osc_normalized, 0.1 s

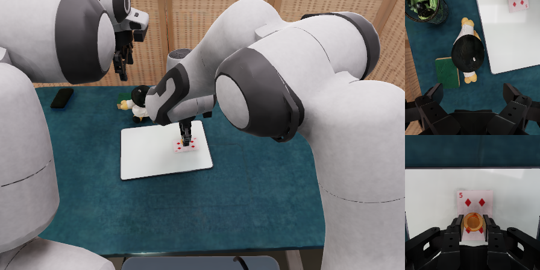R 528 62 41, -1 -1 -100, -98 -19 1, 26. L 657 254 221, 1 0 -100, -100 2 -1, 85. Camera -111 13 769, 67 -1 -74, 1 -100 2

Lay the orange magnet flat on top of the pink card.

[-0.008, -0.013, 0.000, 0.000, 0.000, 0.000, 0.81, 0.000, 0.000, 0.000, 0.000, 0.000, 0.000, -1.00]
